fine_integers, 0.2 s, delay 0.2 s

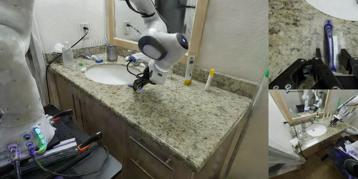R 490 -74 17, 3 64 -77, 100 -5 0, 39. Camera -88 -580 388, 66 61 -45, 68 -73 2
49026,-7449,1741,-18695,-17782,-6815,3937

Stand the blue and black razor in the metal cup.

48927,-7454,1753,-18696,-17771,-6809,0
